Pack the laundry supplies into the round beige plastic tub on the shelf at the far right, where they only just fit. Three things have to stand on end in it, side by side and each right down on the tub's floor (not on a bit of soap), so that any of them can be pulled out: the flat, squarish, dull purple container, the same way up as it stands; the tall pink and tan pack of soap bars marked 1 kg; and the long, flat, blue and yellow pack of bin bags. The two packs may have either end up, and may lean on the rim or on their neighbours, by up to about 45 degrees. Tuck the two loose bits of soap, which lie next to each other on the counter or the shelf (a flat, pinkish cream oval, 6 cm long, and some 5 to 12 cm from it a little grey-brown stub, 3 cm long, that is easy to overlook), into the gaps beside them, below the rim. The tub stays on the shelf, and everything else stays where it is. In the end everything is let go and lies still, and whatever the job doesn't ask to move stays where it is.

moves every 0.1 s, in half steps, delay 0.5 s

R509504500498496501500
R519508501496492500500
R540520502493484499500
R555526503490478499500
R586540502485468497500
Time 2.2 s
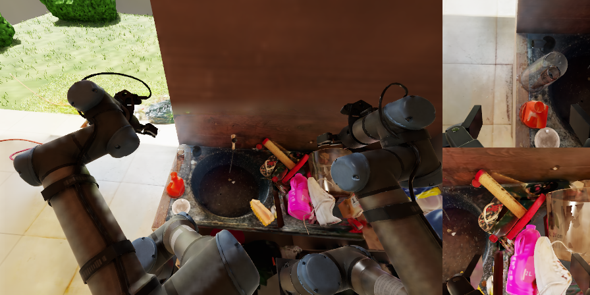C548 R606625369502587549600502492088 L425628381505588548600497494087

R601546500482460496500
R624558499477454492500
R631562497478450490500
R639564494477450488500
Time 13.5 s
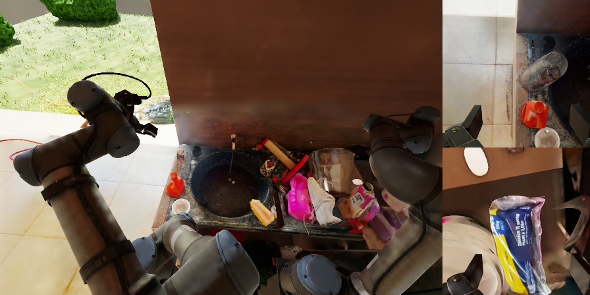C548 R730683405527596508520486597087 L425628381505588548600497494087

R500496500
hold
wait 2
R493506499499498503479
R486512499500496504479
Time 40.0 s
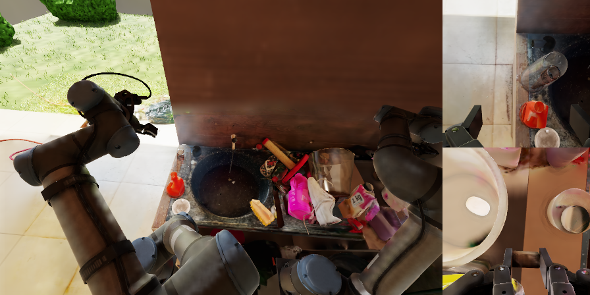C548 R722686380496596474401498511030 L425628381505588548600497494087

R550524442498532501490
R542524453498522501490
R530516476500510500490
R524512489
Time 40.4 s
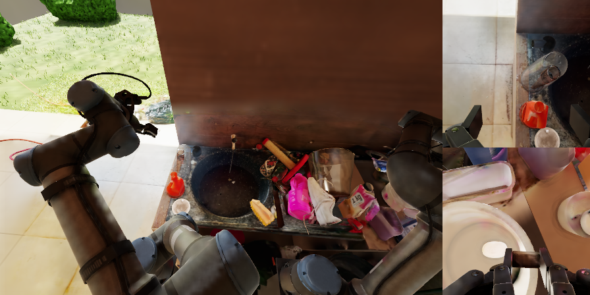C548 R731687366484595474412499548030 L425628381505588548600497494087

R512504498
R507502501
hold
hold
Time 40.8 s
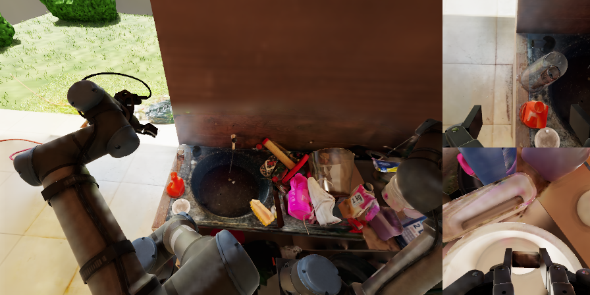C548 R740692355478595476423499564030 L425628381505588548600497494087

hold
R500504500
R500510500497500499490
R500530500
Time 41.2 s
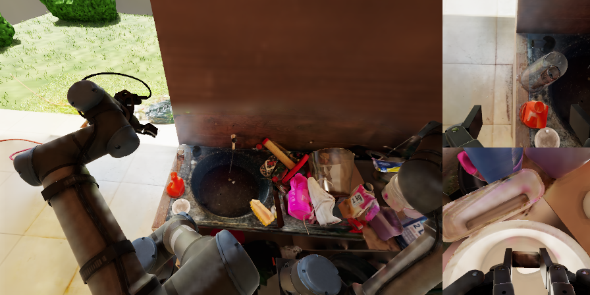C548 R741693354479595476424499565030 L425628381505588548600497494087

R503546501
R502570499
R502580499
R499590498
R500592500
R499586498
R499578498
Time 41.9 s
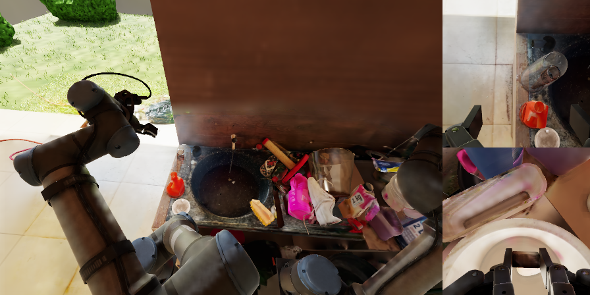C548 R742699355479595476424500565029 L425628381505588548600497494087

R499560498
R502550499
R502536499
R499530498
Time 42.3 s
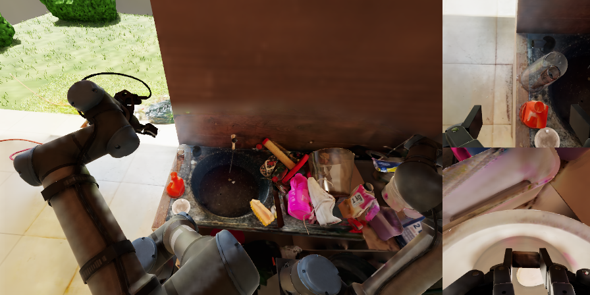C548 R741713355479595476424499565029 L425628381505588548600497494087

R499520498
R499514498
R502508499
hold
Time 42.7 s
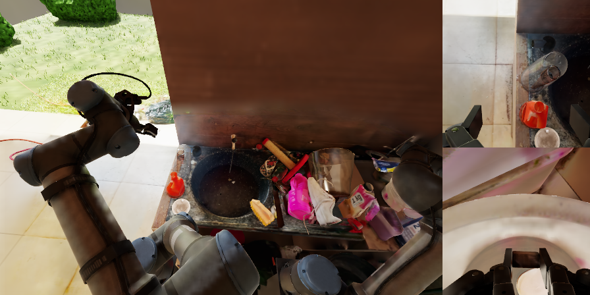C548 R742724355479595476424499565029 L425628381505588548600497494087

hold
hold
R500500500500500500515
R500500500500500500515
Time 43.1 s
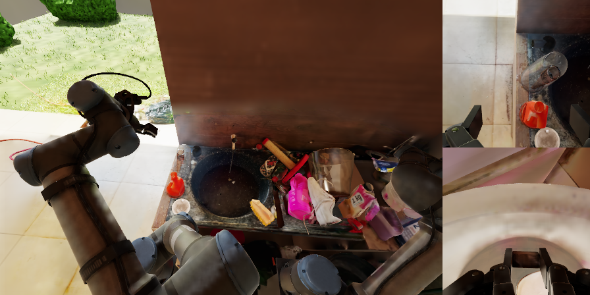C548 R741727355479595476424499565029 L425628381505588548600497494087

R500500500500500500515
R500498500500500500509
hold
hold
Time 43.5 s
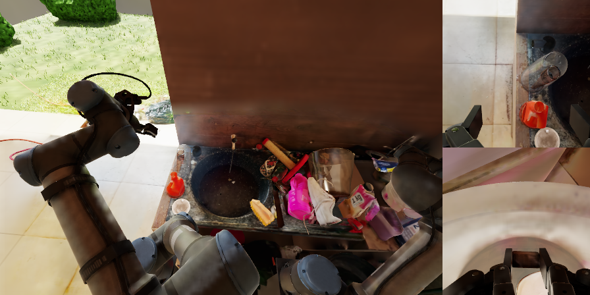C548 R741727354479595475424500565029 L425628381505588548600497494087

R502488503
R505480504
R508456509
R509438511
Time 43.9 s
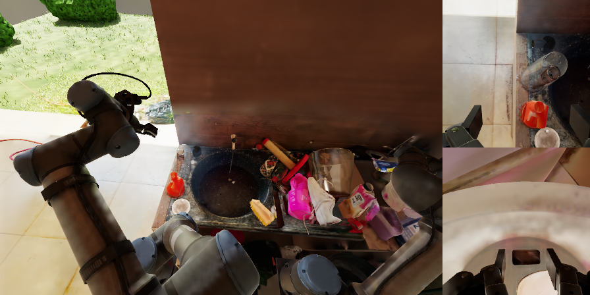C548 R741727354479595475424500565044 L425628381505588548600497494087

R508410509
R506394506
R501378502
R497372499
